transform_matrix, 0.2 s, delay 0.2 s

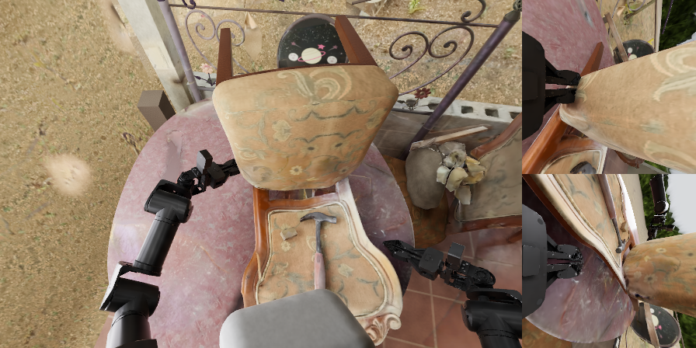R 355 -375 54, 53 70 -48, 77 -63 -8, 0. L 644 146 141, 59 -70 -40, -77 -64 -1, 0. Camera 158 11 960, 47 7 -88, 3 -100 -6
right matrix: 0.359 0.770 0.528 0.355 0.322 -0.633 0.704 -0.375 0.876 -0.083 -0.476 0.054; gripper: 0.000
left matrix: 0.252 -0.766 0.591 0.644 -0.312 -0.642 -0.700 0.146 0.916 -0.008 -0.401 0.141; gripper: 0.000

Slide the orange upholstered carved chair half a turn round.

right matrix: 0.346 0.778 0.525 0.367 0.352 -0.626 0.696 -0.368 0.870 -0.057 -0.490 0.049
left matrix: 0.237 -0.785 0.572 0.646 -0.296 -0.619 -0.727 0.143 0.925 0.003 -0.379 0.145
